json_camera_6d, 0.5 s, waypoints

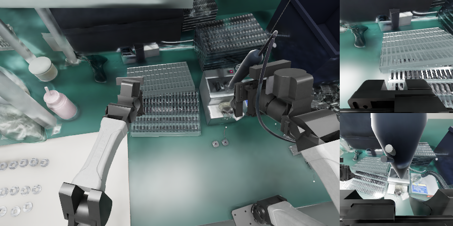R 233 -34 611, -22 -41 89, 96 -23 13, 74. L -138 -14 806, -2 -26 97, 100 -2 2, 11. Camera 788, 0 -41 -91
{"right": {"position": [0.233, -0.034, 0.611], "rotation": [-0.155, -0.882, -0.444, 0.964, -0.234, 0.128], "gripper": 0.074}, "left": {"position": [-0.138, -0.014, 0.806], "rotation": [-0.013, -0.967, -0.256, 1.000, -0.018, 0.017], "gripper": 0.011}}

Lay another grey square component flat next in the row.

{"right": {"position": [0.233, -0.034, 0.611], "rotation": [-0.155, -0.883, -0.443, 0.964, -0.234, 0.128], "gripper": 0.074}, "left": {"position": [-0.137, -0.016, 0.806], "rotation": [-0.016, -0.960, -0.278, 1.000, -0.020, 0.012], "gripper": 0.011}}
